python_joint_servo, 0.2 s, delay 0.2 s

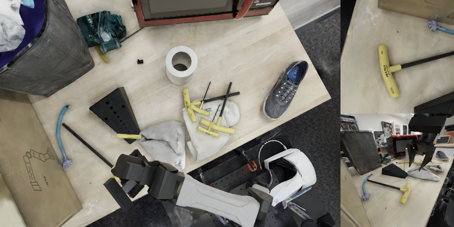R joints 43 113 113 -59 -22 -50, 322 347 107, 10 60 -80, 97 10 20, 52. Camera 388 178 896, 4 -2 -100, -46 -89 0
arm.servo_j([0.754, 1.979, 1.980, -1.027, -0.379, -0.878])
arm.gripper.move(0.052)

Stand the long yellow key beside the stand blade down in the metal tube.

arm.servo_j([0.786, 2.085, 2.061, -1.133, -0.412, -0.961])
